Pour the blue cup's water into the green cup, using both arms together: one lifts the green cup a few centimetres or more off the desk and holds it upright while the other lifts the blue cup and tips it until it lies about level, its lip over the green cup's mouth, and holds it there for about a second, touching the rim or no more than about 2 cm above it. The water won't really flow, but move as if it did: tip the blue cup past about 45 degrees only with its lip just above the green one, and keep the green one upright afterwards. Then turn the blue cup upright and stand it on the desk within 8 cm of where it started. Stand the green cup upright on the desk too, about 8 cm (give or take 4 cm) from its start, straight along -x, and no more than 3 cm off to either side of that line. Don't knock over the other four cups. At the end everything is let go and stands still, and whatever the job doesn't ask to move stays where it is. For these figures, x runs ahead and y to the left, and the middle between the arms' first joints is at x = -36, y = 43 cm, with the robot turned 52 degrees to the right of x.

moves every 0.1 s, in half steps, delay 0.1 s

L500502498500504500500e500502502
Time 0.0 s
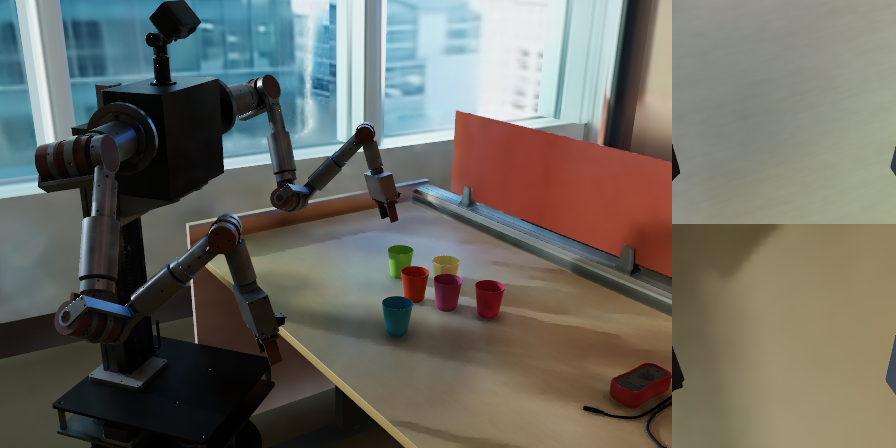C520 R467692573528596493536483408072e389668560 L544690782526596489530481407072e469672777

R503498505 L504504491499512498500e495504505
R503498505 L509510481496524493500e489508510
L509516471494536490500e484512515
L508518465493544486500e481516518
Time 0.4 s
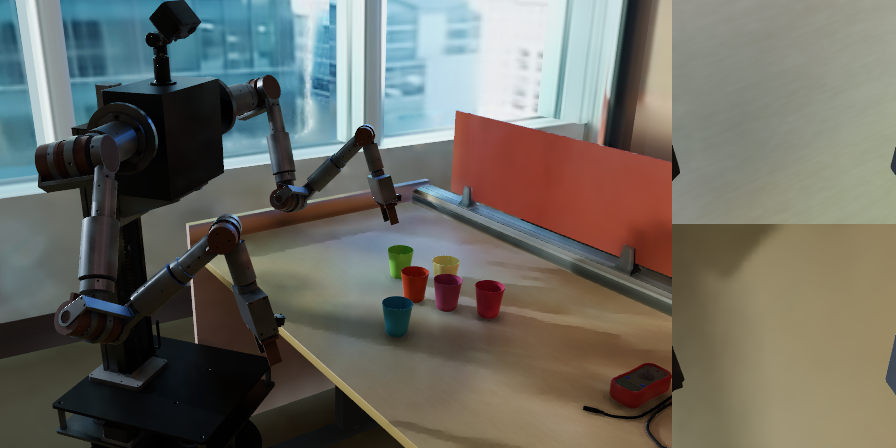C520 R467692573528596493536483408072e388668560 L545691779528595485520479404072e468673777

L508518457492550482500e478518524
L505518452491554479500e477518525
L502514447489556477500e475518527
L499508444486558472500e474518531
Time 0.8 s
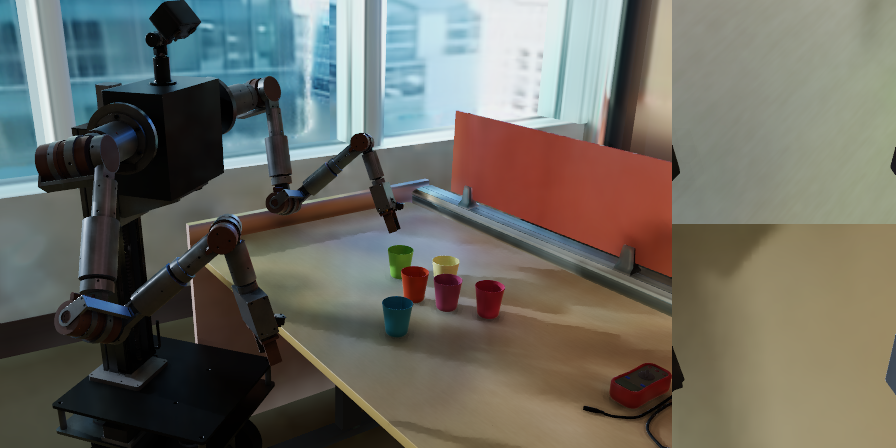C520 R467692573528596493536483408072e388668560 L547696768532588465472473408072e462677783

L495502445485556468500e472518530
L490498448485550468500e470518530
L487490450486548466500e472516530
L486484456486542464500e472514530
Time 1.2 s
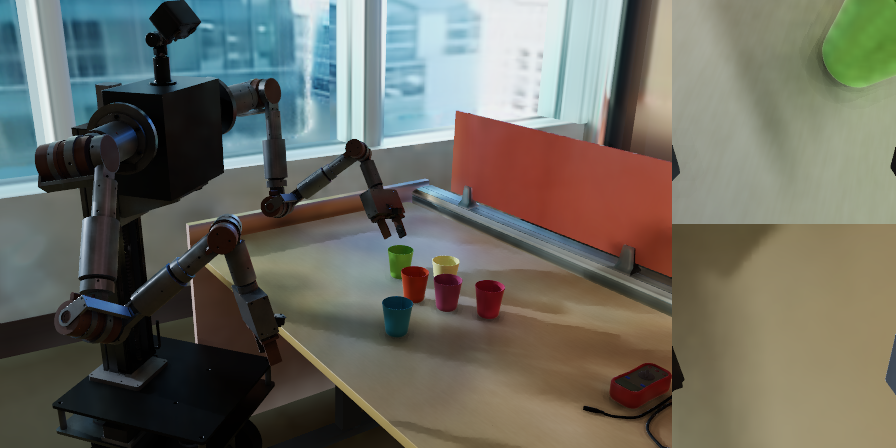C520 R467692573528596493536483408072e388668560 L547695755533574442431477432072e456681789

L485482461486536466500e473512528
L483480467487530470500e476510525
L485478476488524472500e478508522
L488480481489518477500e481506518
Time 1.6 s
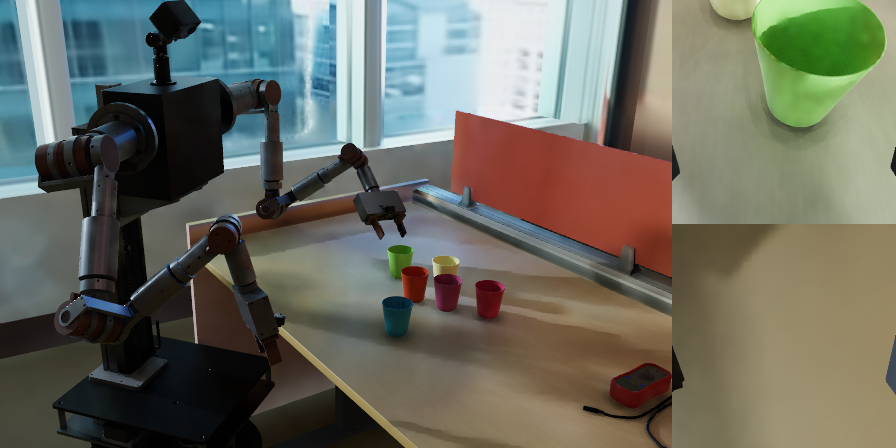C520 R467692573528596493536483408072e388668560 L544691748533560427412490453072e451683794

L491486487492512484500e487504513
L493492494496506491500e492502508
L497496497e499500504
hold
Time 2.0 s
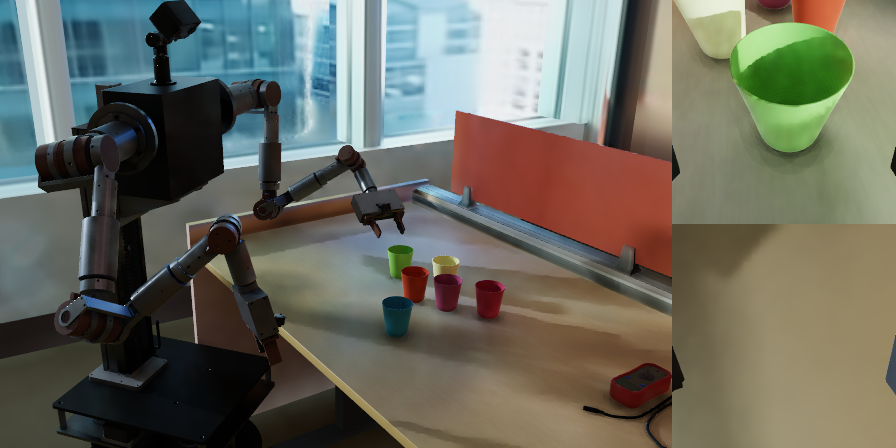C520 R467692573528596493536483408072e388668560 L543688745533551421408500462072e448684797

hold
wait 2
R507502506500500498500e501504506
R525510523506500493500e501514521
R549518547512500484500e502526542
